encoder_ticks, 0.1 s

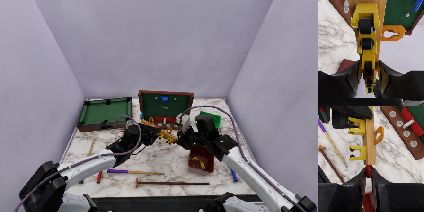R joints 26 65 57 -31 -23 -17, 266 -112 202, 47 66 -59, 81 -59 0, 14. L joints -43 82 47 14 -8 -93, 327 -8 190, 77 -51 -37, 30 -22 93, 32. Camera -96 -5 840, 68 -2 -73, -2 -100 1
2341,2792,2696,1700,1792,1849,14,1564,2987,2583,2206,1958,989,32

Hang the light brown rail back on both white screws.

2339,2791,2694,1705,1789,1848,28,1555,2986,2582,2209,1949,981,0
